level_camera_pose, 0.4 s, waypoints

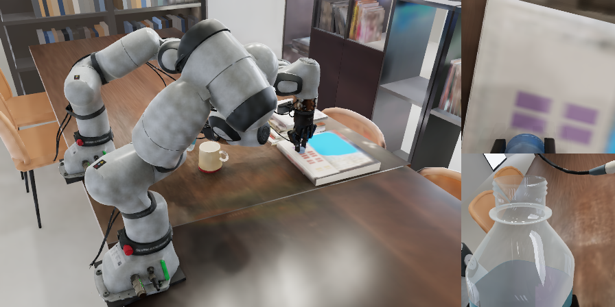R -140 641 1218, -67 30 68, 72 46 51, 59. L 277 791 1334, 1 100 -1, 82 0 58, 30. Camera 838, 0 52 85, 100 0 0
R465660554433530568572546551059 L569698583501600499582500558030

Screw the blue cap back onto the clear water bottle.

R468659552433526570572500570020 L568691582500600499583500556000
